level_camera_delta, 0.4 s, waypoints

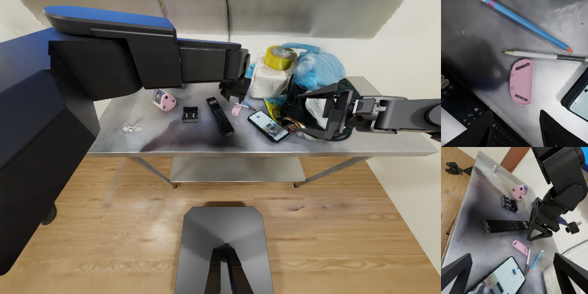R 218 247 253, -90 26 34, 10 -62 77, 84. L 60 349 429, 9 98 20, 93 -1 -36, 47. Base. Camera 423, 0 87 50, 100 0 0

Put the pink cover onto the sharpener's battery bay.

R500500500500500500501 L515562512499503501500
